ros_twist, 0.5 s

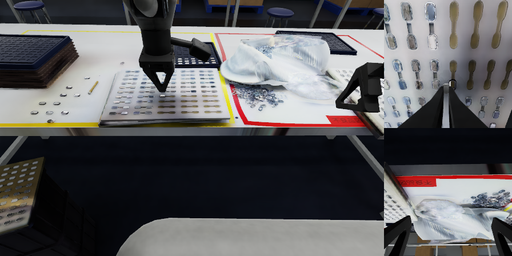R 321 -246 107, 56 3 -83, -1 100 3, 89. L 454 127 44, 1 0 -100, -100 -4 -1, 6. Base. Camera 62 59 302, 70 -1 -71, 0 -100 2

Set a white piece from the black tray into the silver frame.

right_twist: {linear: {x: 0.000, y: 0.000, z: 0.000}, angular: {x: 0.00, y: 0.00, z: 0.00}}
right_gripper: {position: 0.089}
left_twist: {linear: {x: -0.002, y: 0.004, z: -0.005}, angular: {x: 0.00, y: 0.00, z: 0.01}}
left_gripper: {position: 0.005}
cmd_vel: {linear: {x: 0.000, y: 0.000}, angular: {z: 0.000}}
